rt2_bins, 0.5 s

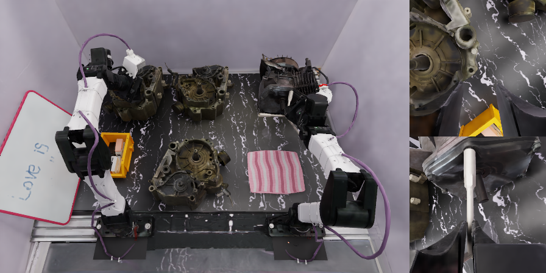R 405 -309 167, 89 -4 -46, -29 -83 -48, 8. L 453 288 200, 52 -42 -74, -63 -77 0, 40. Camera -183 18 949, 51 0 -86, 0 -100 0

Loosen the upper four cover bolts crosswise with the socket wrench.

0 128 128 128 128 128 130 255 128 128 128 128 128 128 134
